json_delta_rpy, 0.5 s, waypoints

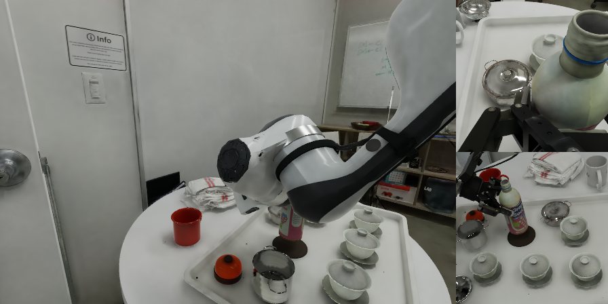R 631 62 151, 1 -85 -53, -100 -1 0, 67. Camera 425 611 435, 61 -75 -26, -77 -64 2

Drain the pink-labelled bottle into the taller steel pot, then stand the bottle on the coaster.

{"arm": {"position": {"x": -16.8, "y": 63.6, "z": 59.2}, "rotation": {"roll": 12.2, "pitch": 4.0, "yaw": 0.2}, "grip": 0.32}}
